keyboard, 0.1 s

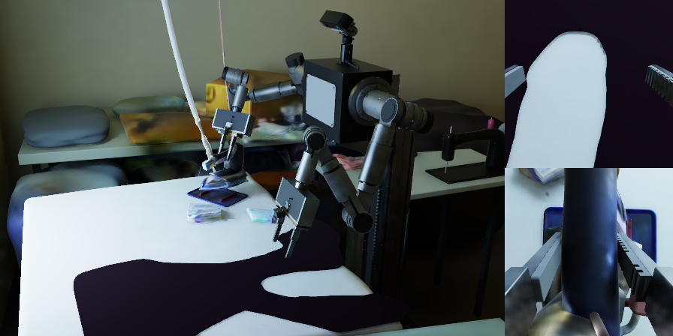R -108 688 2017, -27 89 -37, -81 0 59, 35. L 83 735 1390, -28 96 -9, -32 0 95, 92. Camera 850, 0 34 94, 100 0 0

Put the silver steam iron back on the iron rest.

R> d1 x35
